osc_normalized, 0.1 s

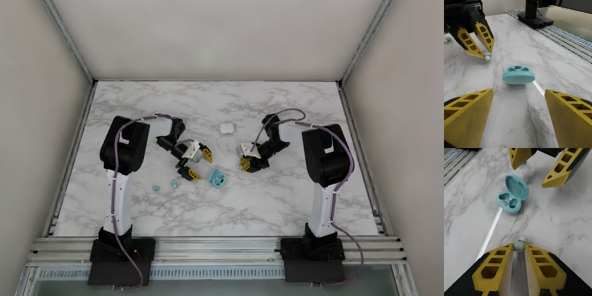R 294 -92 30, -22 69 -69, 96 28 -2, 19. L 275 50 44, -45 -78 -44, -87 50 1, 76. Camera -164 1 956, 50 -1 -86, -1 -100 1

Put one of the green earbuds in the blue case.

[0.000, 0.000, 0.000, 0.000, 0.000, 0.000, 0.67, 0.000, 0.000, 0.000, 0.000, 0.000, 0.000, -0.63]
